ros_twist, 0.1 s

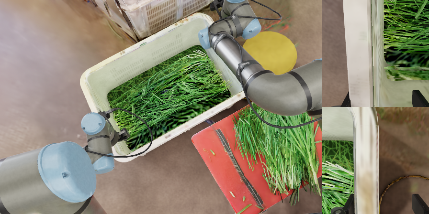R 879 -237 315, 12 6 -99, 39 -92 -1, 78. L 422 292 323, -1 1 -100, 37 -93 -1, 77. Camera 147 -21 1496, 33 9 -94, -10 -99 -13

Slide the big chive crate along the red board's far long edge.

right_twist: {linear: {x: 0.012, y: -0.006, z: 0.007}, angular: {x: -0.04, y: 0.00, z: 0.04}}
right_gripper: {position: 0.077}
left_twist: {linear: {x: 0.005, y: -0.019, z: 0.002}, angular: {x: -0.02, y: -0.01, z: -0.01}}
left_gripper: {position: 0.077}
